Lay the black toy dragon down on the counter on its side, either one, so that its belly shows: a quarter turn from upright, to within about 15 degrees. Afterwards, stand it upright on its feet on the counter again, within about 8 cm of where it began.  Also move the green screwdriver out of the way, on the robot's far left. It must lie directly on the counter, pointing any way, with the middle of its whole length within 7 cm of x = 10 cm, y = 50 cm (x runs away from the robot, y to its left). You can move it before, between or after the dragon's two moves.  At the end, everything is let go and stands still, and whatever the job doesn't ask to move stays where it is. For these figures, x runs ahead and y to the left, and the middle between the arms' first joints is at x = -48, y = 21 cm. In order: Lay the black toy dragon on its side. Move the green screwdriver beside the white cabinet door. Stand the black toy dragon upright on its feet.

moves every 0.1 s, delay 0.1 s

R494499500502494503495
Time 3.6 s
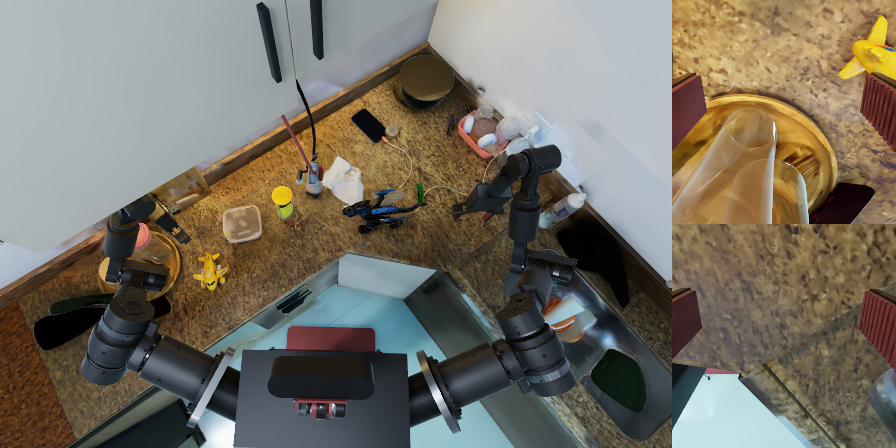C570 R606794358502600499600498499087e630762312 L375793346499600500572501430086e350765308

R488498501504488506495
R481497501507480510489
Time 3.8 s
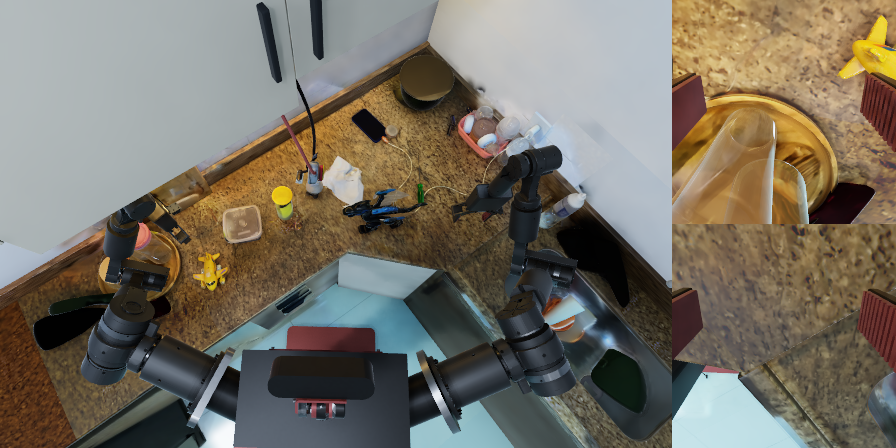C570 R605794358499600501600501506084e630763311 L375793346499600500572501430086e350765308

R475497501509474513492e520505483
R472496501510471515486e523505480
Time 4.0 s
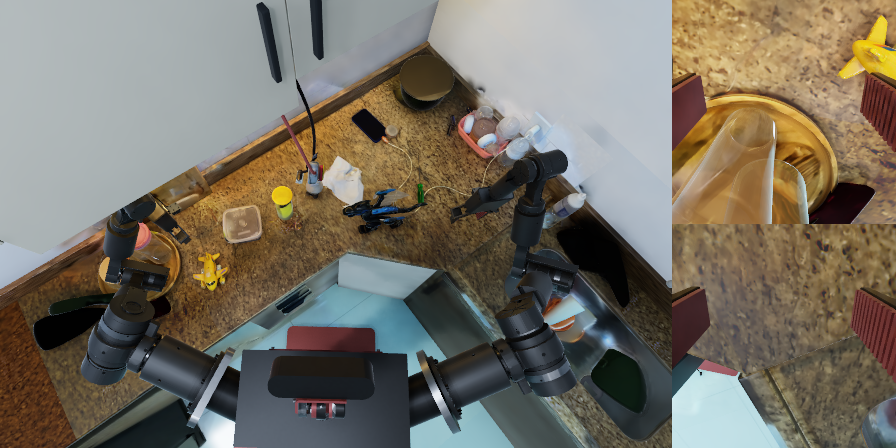C570 R600794358490599506597508523077e632764309 L375793346499600500572501430086e350765308

R472496501510469515491
R471496500512469516489
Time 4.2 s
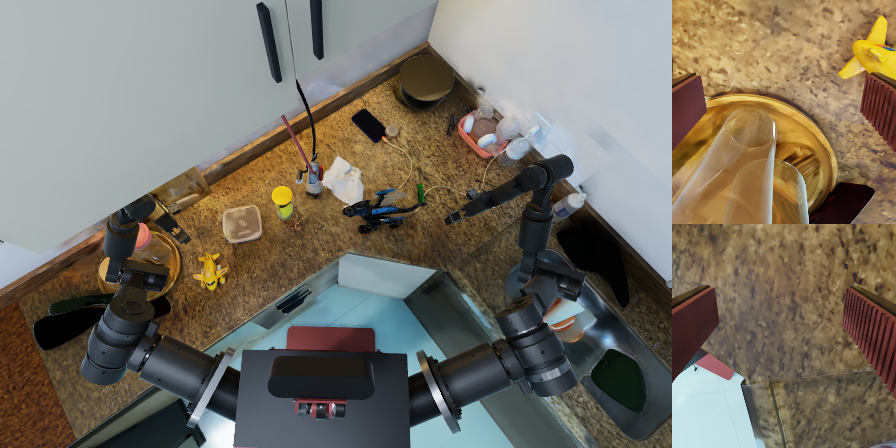C570 R593792359474596510584517552065e637766304 L375793346499600500572501430086e350765308

R471496499514470516495
R471496498516472515494
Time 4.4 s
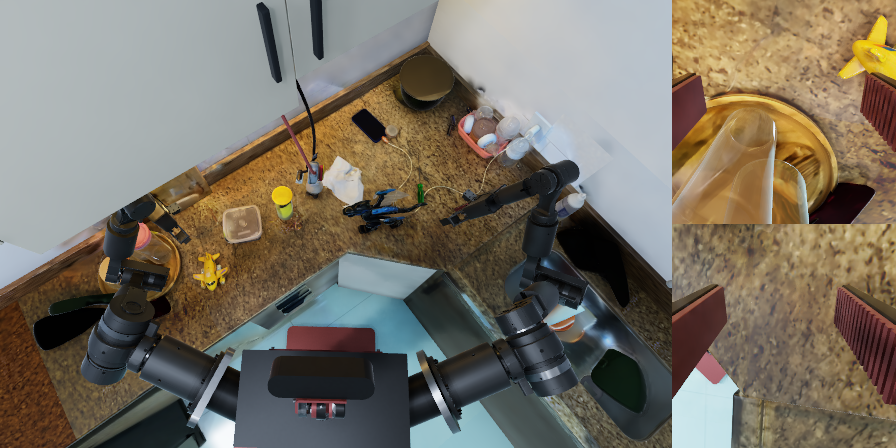C570 R588791360464593512572519567062e638767301 L375793346499600500572501430086e350765308

R470496497518473514500
R471496496520474513500
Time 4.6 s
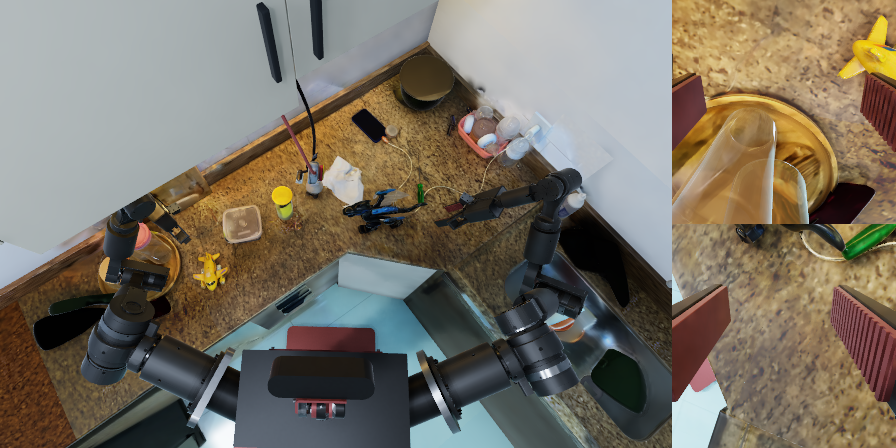C570 R582790360452587514553516583059e638771295 L375793346499600500572501430086e350765308

R471497495522475513500
R470497493524476513500
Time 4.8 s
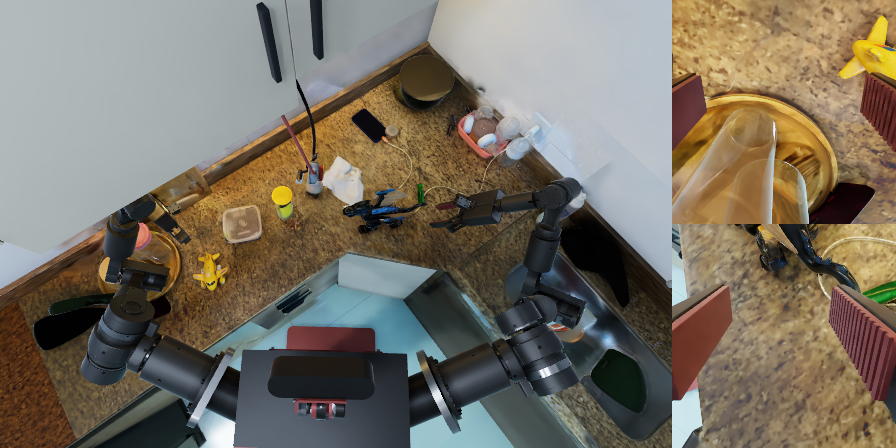C570 R574789359439577518529501596058e637775287 L375793346499600500572501430086e350765308

R470497492525478513500
R469497491527480512500
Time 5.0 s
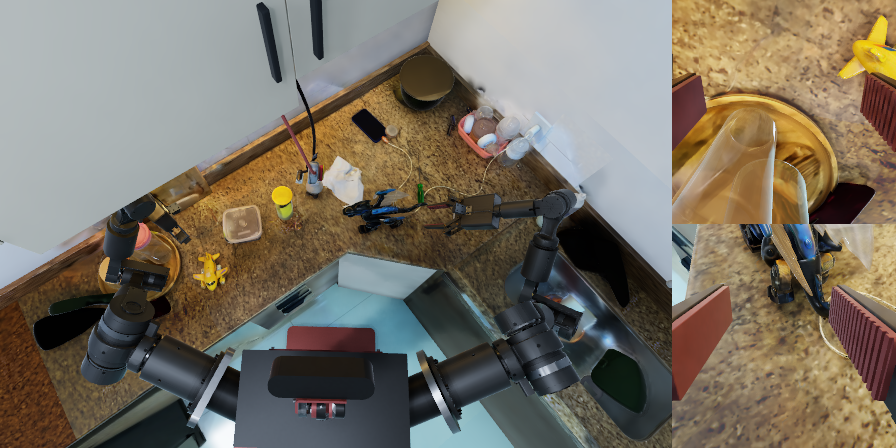C570 R568788358429567520512483598058e635779280 L375793346499600500572501430086e350765308

R469497490528481512500
R471497490526484511500
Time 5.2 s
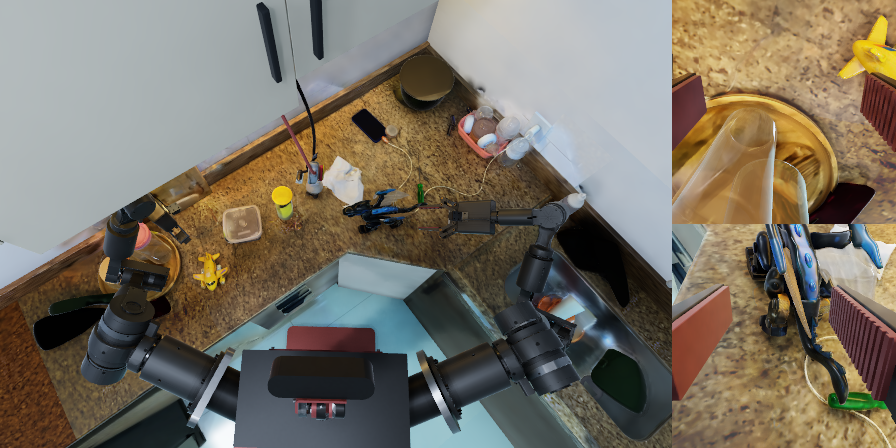C570 R562787357421557523499461592058e631783272 L375793346499600500572501430086e350765308

R473498491523487510500
R479498492517490508500
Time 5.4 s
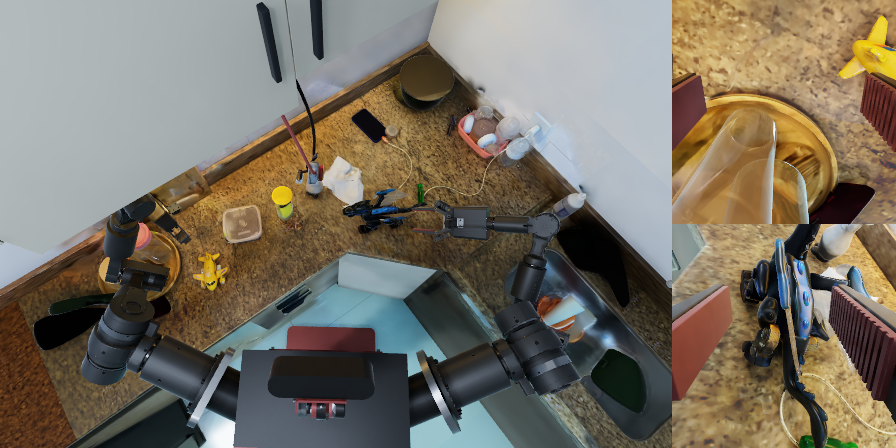C570 R556786355415547524493445583058e627786267 L375793346499600500572501430086e350765308

R484499494511493506500
R492499497506497503500
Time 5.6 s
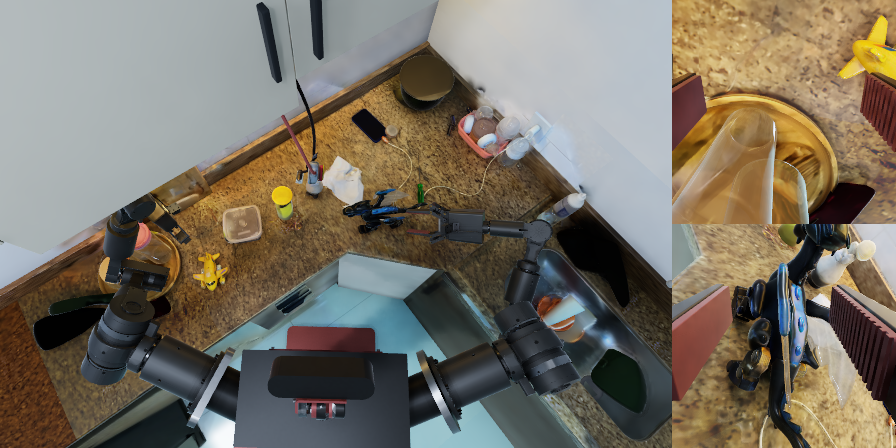C570 R553786354412541523490437577058e624787264 L375793346499600500572501430086e350765308

R497499499
hold
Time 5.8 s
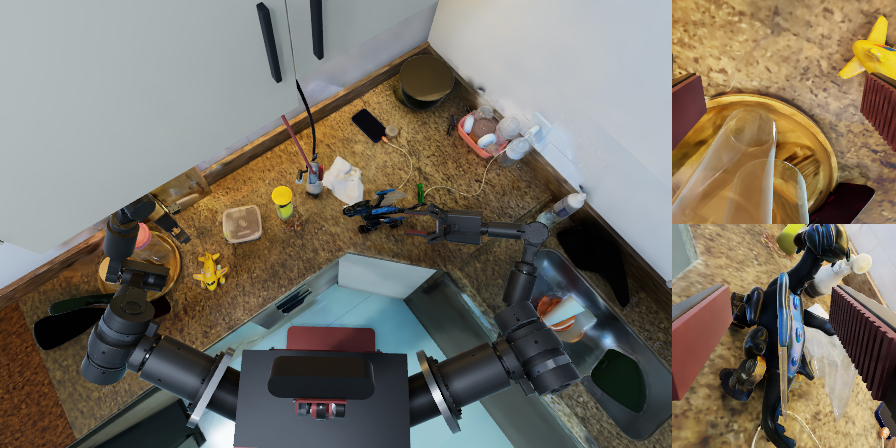C570 R552786354411540523491436577058e623787263 L375793346499600500572501430086e350765308

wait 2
R488506504500500500491
R478513509500501500491
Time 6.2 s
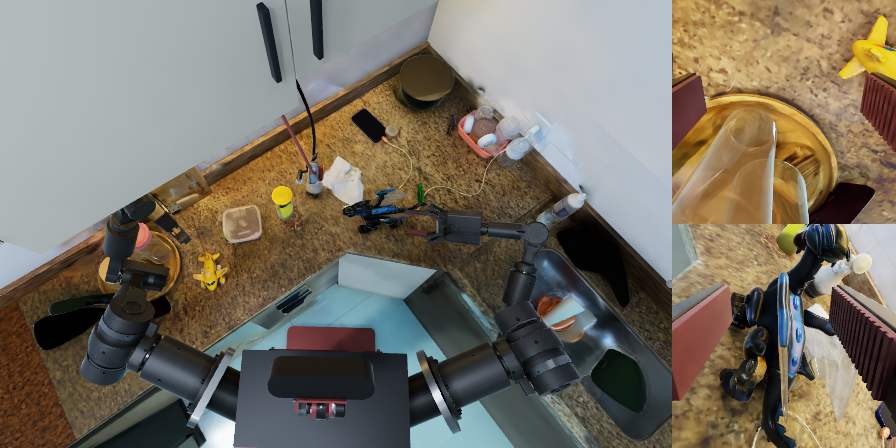C570 R551787354411540523491437577056e622788263 L375793346499600500572501430086e350765308

R473515511500502500484
R473515511500502500491
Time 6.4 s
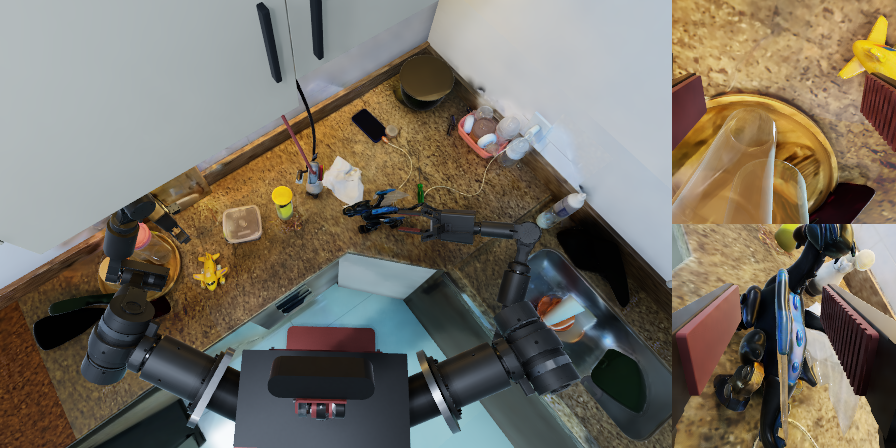C570 R547790356412540524492436577047e620788263 L375793346499600500572501430086e350765308

R478511508500500500488
R483507505500500500495
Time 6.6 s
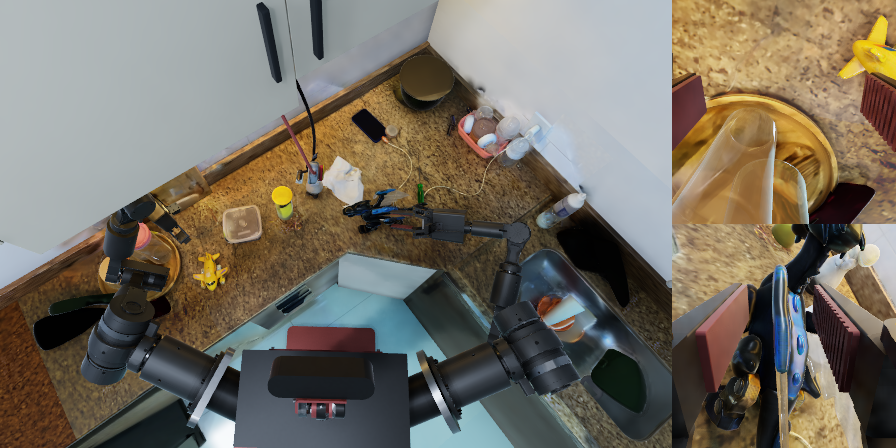C570 R542793358412540525493437577038e616789263 L375793346499600500572501430086e350765308

R490503502500500500463
R496501500500500500466
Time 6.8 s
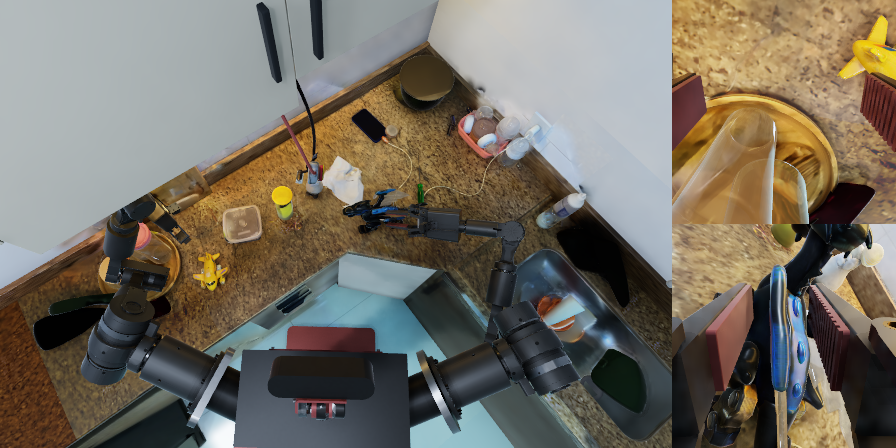C570 R539794359412540525493437577022e615789263 L375793346499600500572501430086e350765308

R499500500500500500478
R499499500501500500491
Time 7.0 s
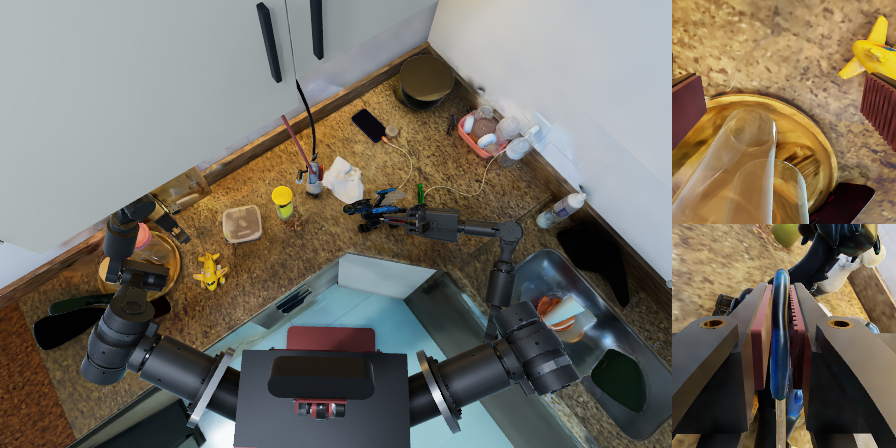C570 R539794360412541525493437577009e614789263 L375793346499600500572501430086e350765308

R500499500501500500491
R500500500500500500491
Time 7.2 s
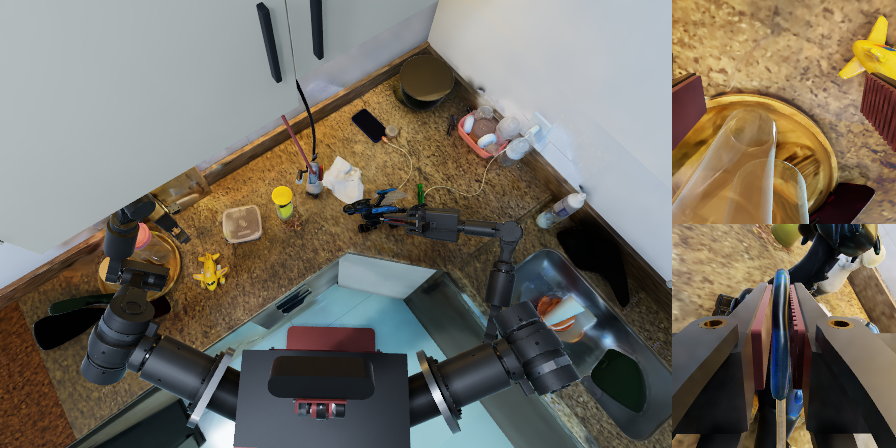C570 R539794360412540525493437577009e614789263 L375793346499600500572501430086e350765308

R500493500
R500485500
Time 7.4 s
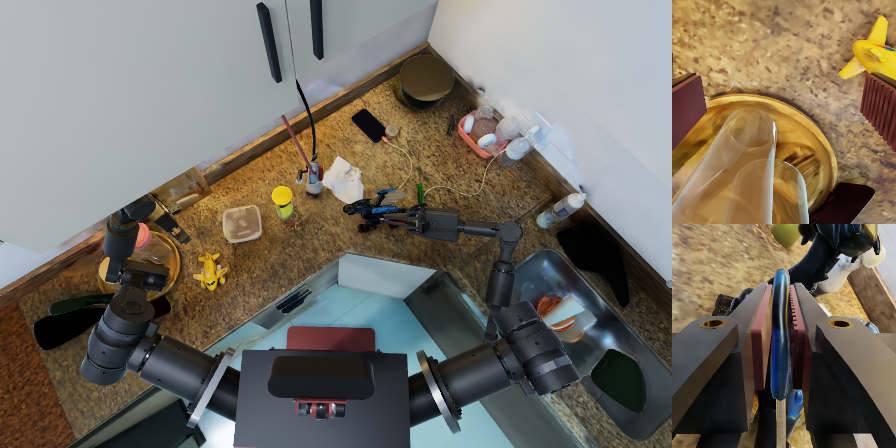C570 R539794359412541525493438578009e614789264 L375793346499600500572501430086e350765308

R499482500
R500483500
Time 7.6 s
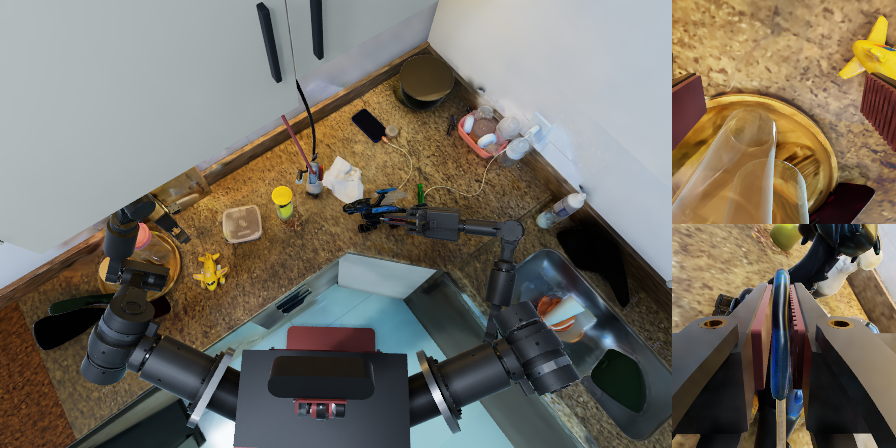C570 R539790359412541525493438578009e615789265 L375793346499600500572501430086e350765308

R500490500
R500496501e495501503
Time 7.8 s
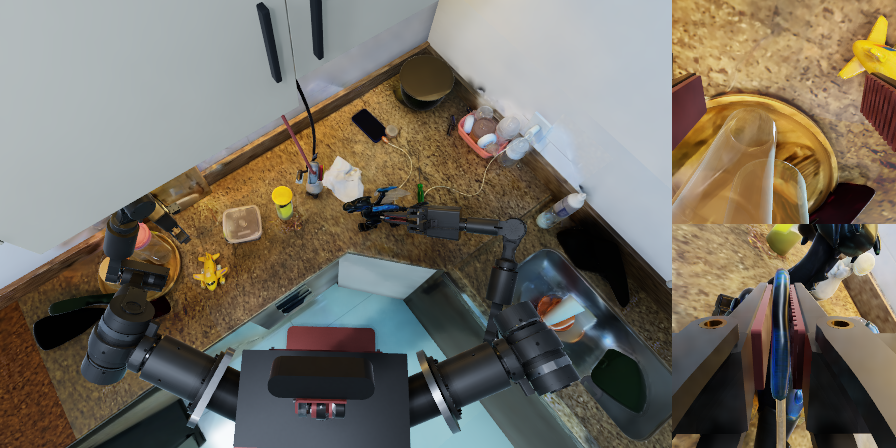C570 R539788359412541525493437578009e615789266 L375793346499600500572501430086e350765308

Re494501502
hold
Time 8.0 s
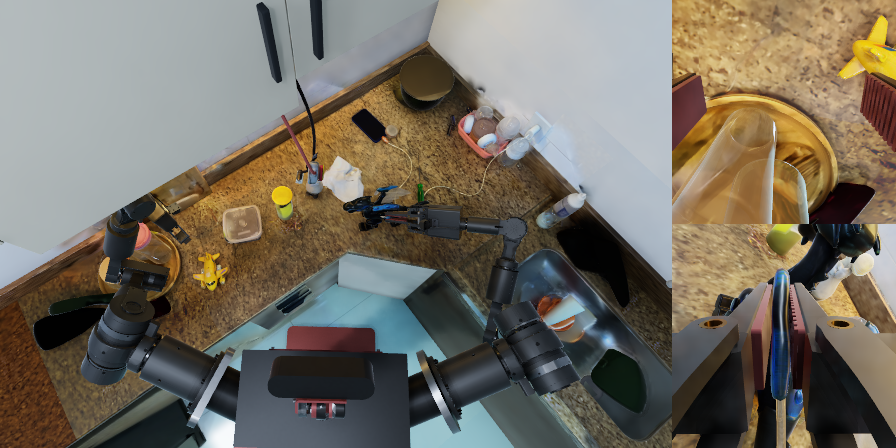C570 R539788359412541525492437578009e614789266 L375793346499600500572501430086e350765308

hold
hold
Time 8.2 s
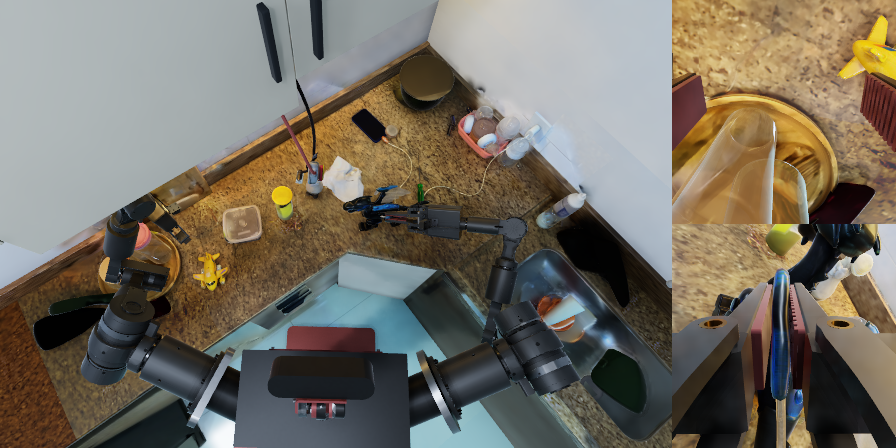C570 R539788359412541525492437577009e614789267 L375793346499600500572501430086e350765308

hold
R500497501493502501491
R501495503485505502491
R501492506476508504491
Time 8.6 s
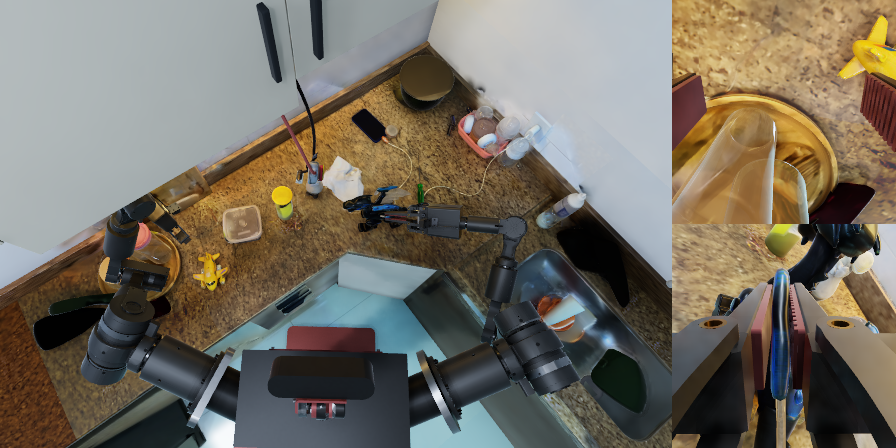C570 R539787360412542523497446584009e613789269 L375793346499600500572501430086e350765308

R502489508469510505491
R502492509463511505491
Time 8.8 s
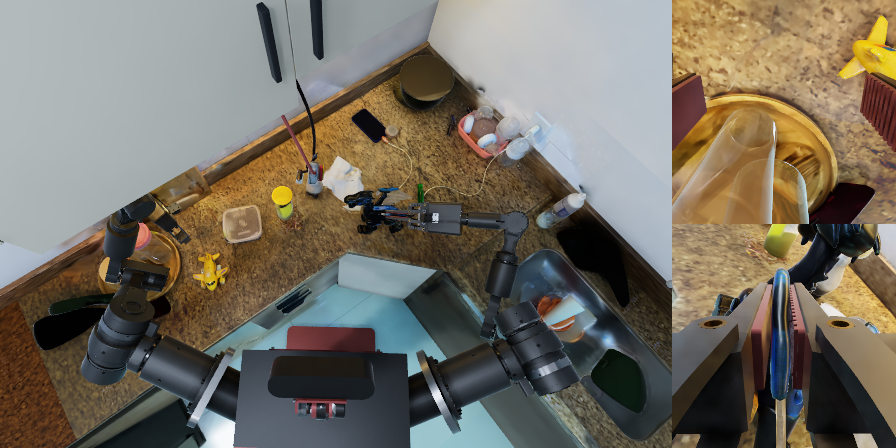C570 R539786361412543521504462593009e613788273 L375793346499600500572501430086e350765308

R503496511460513504491
R503503512459514503491
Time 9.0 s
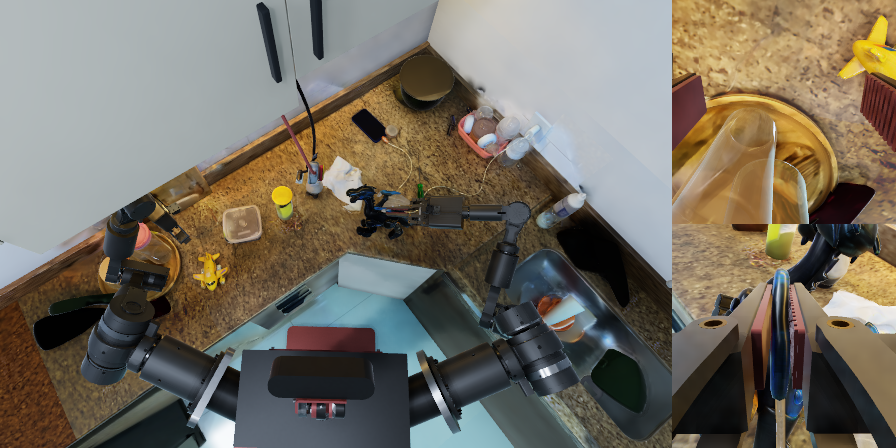C570 R540785362412545517514491599009e613787280 L375793346499600500572501430086e350765308

R503509511459515503491
R503517510460515502491
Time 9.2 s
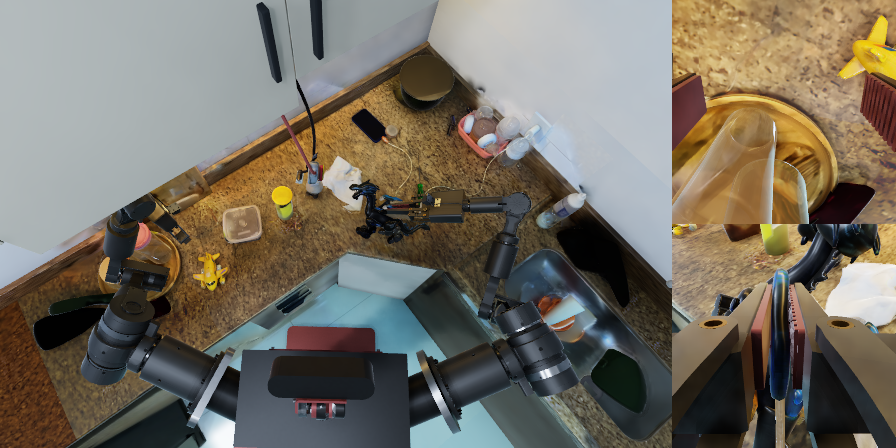C570 R541786365412546513525522594009e612785285 L375793346499600500572501430086e350765308

R502521509461514501491
R501521508468512500491
